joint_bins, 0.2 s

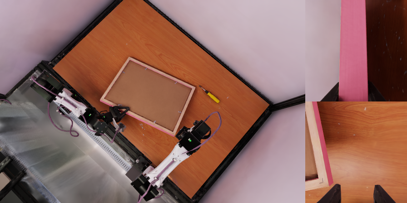R joints -4 80 77 -78 -2 -4, 261 -316 187, 16 3 -99, 0 -100 -3, 30. L joints -86 86 26 26 -60 48, 165 7 112, 89 -35 -28, -33 -8 -94, 20. Camera 110 -227 1357, 14 13 -98, 67 -74 0

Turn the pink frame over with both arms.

125 130 128 126 127 122 86 128 130 126 133 129 132 0
